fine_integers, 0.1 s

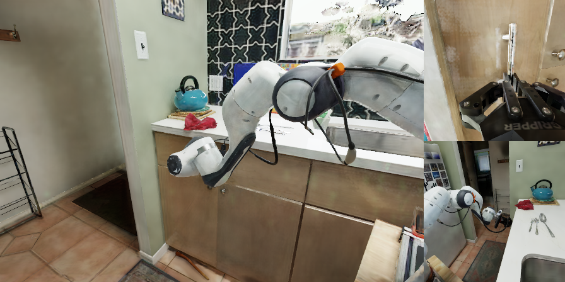R 756 -114 -147, 27 -88 -40, -11 39 -92, 12. Camera 137 522 298, 67 -66 -34, -70 -71 0
75568,-11410,-14667,-3551,24755,-16128,1241

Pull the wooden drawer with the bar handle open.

74464,-7620,-14993,-3751,24962,-15863,0
